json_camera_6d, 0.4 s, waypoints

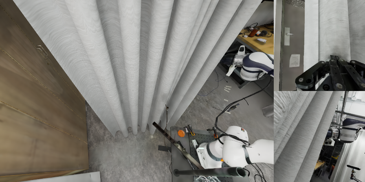R 554 -259 875, -67 -27 69, -67 61 -41, 4. Camera 1143, 0 -55 -83
{"arm": {"position": [0.554, -0.259, 0.875], "rotation": [0.312, 0.741, 0.595, -0.672, 0.615, -0.413], "gripper": 0.004}}

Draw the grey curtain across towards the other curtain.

{"arm": {"position": [0.617, -0.272, 0.886], "rotation": [0.298, 0.752, 0.588, -0.715, 0.584, -0.384], "gripper": 0.000}}
